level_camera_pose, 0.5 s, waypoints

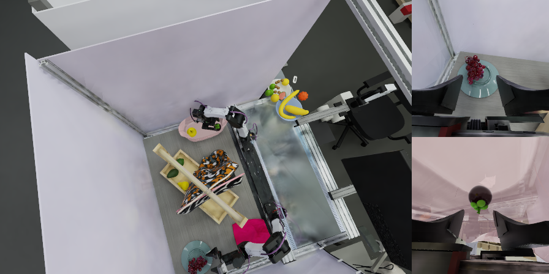R 78 1350 416, 30 95 -9, 24 2 97, 77. L 22 1287 -514, -93 6 -35, -36 -11 93, 85. Camera 1432, 0 97 23, 100 0 0
R520837354530595491524502597077 L506822122407506465464489593085

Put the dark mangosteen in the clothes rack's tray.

R522849353533594491524500597077 L506822122407506465464489593086
